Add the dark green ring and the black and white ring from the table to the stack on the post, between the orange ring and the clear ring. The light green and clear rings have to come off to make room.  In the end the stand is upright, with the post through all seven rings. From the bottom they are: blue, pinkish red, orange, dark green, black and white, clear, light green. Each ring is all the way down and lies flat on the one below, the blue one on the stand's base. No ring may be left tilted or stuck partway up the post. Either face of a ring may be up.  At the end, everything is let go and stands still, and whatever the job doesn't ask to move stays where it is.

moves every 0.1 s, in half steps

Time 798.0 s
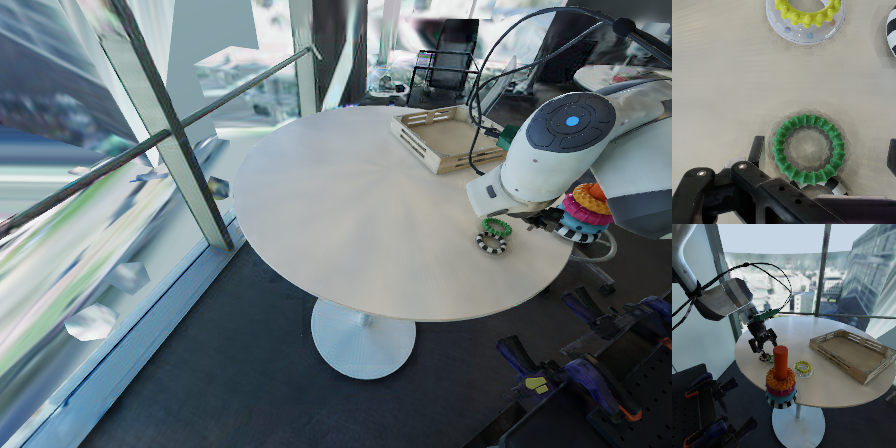C546 R595604361537582543578497438088e627460283

R497502507
R499502504
hold
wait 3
R498514502
R497524505498500498500
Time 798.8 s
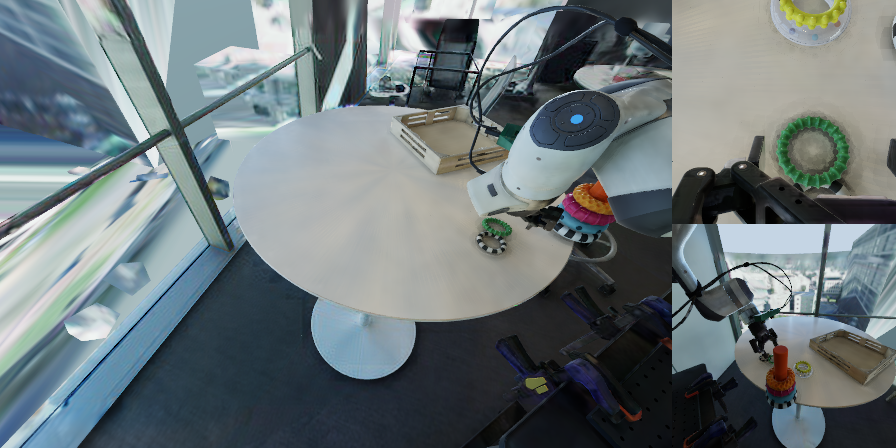C546 R594604362536583543579498438088e627460284

R497526505
R495534507
R496536511
R495536515
R493532516
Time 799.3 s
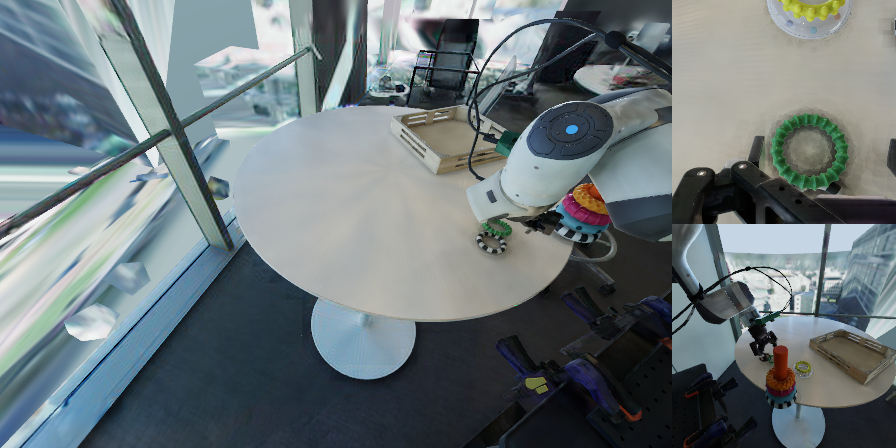C546 R595607361536583543579497439088e626461286

R491532518
R491530518
R493532518
R493530518
R493524516
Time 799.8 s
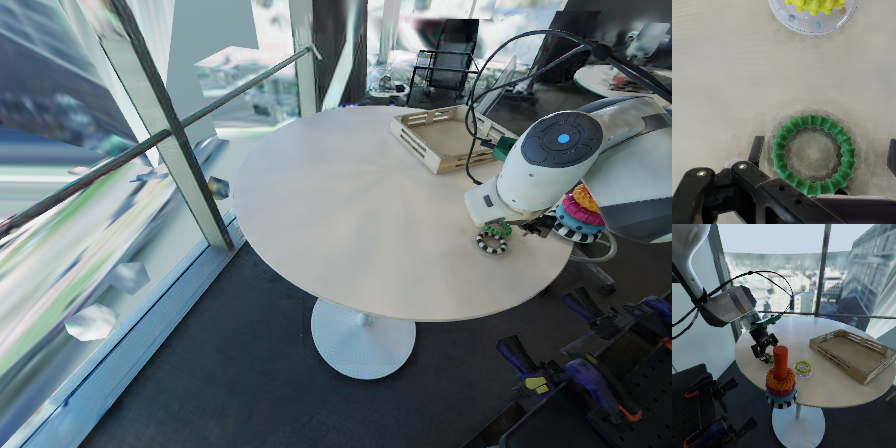C546 R596610362536583543579497439088e625463288

R492520514
R490516512
R490512512
R492512512
R492512512
